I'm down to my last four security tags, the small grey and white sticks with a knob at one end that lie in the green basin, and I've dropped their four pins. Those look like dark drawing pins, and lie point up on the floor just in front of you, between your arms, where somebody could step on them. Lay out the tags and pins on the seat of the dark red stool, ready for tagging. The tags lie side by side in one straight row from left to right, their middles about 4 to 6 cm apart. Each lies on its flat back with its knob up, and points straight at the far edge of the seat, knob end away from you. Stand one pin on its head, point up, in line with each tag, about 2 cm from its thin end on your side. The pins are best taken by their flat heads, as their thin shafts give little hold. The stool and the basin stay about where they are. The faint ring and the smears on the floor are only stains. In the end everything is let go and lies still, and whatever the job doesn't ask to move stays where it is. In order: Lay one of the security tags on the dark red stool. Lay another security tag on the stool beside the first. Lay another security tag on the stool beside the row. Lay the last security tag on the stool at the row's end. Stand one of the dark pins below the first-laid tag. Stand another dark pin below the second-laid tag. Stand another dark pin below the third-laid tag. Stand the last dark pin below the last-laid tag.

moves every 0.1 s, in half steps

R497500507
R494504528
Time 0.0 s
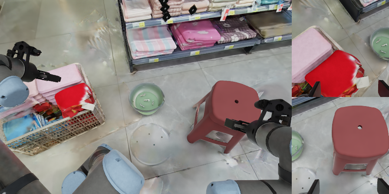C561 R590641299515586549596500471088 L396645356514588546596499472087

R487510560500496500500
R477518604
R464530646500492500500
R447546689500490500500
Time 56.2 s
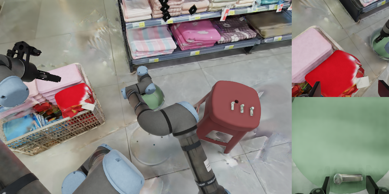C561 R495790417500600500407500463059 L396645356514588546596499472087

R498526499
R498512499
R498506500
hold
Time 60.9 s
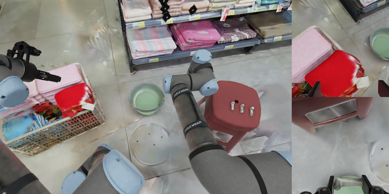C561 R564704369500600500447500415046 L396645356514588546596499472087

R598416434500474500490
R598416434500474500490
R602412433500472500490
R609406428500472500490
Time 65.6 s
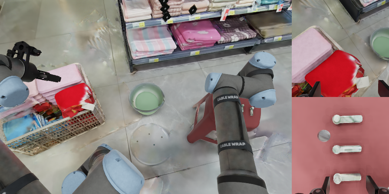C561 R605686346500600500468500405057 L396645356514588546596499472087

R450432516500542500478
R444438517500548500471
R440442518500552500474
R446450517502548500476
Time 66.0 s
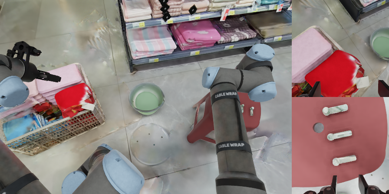C561 R599679348500600499451499413033 L396645356514588546596499472087

R452458515502542500480
R465468510502530500489
R477478507502518500493
R486486503500510500500
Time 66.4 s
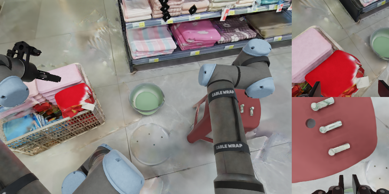C561 R595675349500600500439500421017 L396645356514588546596499472087

R492490502
R496492501
R498494500
R498496500
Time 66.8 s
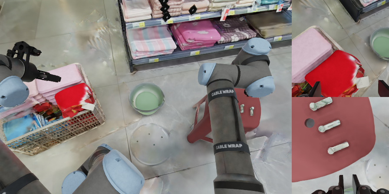C561 R594674349500600500438500422018 L396645356514588546596499472087

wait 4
R498502500
R492510502500504500500
R481520506500510500500
R467534510500516500500
R453548511500524500500
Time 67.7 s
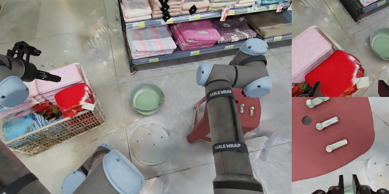C561 R592676350500600500435500424018 L396645356514588546596499472087

R439564512500530500500
R425576511500536500500
R412588510500542500500
R403598506500546500500
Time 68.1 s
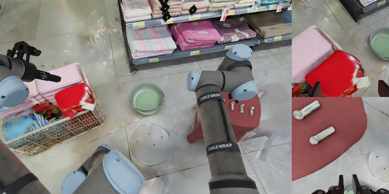C561 R584684352500600500425500434018 L396645356514588546596499472087

R394606502500552500500
R386612496500556500500
R380618489500558500500
R379620481500560500500
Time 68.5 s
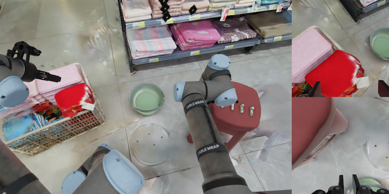C561 R570697352500600500412500452018 L396645356514588546596499472087

R376622471500562500500
R378622462500564500500
R381620456500564500500
R385618448500564500500
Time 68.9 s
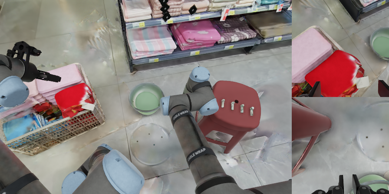C561 R556712348500600500403500476018 L396645356514588546596499472087

R392614443500562500500
R399608437500560500500
R409600435500556500500
R417592433500554500500
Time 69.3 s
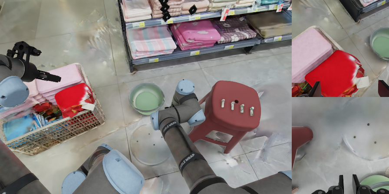C561 R543725341500600500400500501018 L396645356514588546596499472087

R427584435500550500500
R439574438500546500500
R448564442500540500500
R458554450500534500500
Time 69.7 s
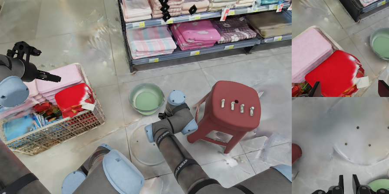C561 R535734334500600500402500521018 L396645356514588546596499472087

R468542458500526500500
R477530470500520500500
R487520480500512500500
R493512489500508498500
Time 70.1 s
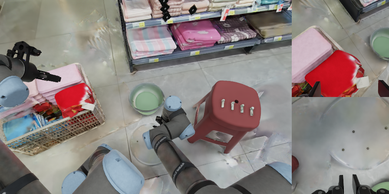C561 R532738330500600500404500529018 L396645356514588546596499472087

R497506495
R499504496
hold
R501502498
